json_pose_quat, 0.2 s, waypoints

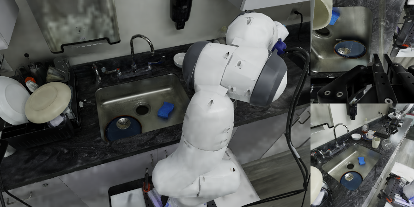R 380 -274 201, 0 60 -80, -100 2 2, 10. Camera -179 170 868, 62 -17 -76, -26 -97 0
{"arm": {"position": [0.380, -0.274, 0.201], "rotation": [0.219, -0.659, 0.681, 0.230], "gripper": 0.010}}

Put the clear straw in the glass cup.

{"arm": {"position": [0.394, -0.285, 0.175], "rotation": [0.228, -0.662, 0.681, 0.212], "gripper": 0.000}}
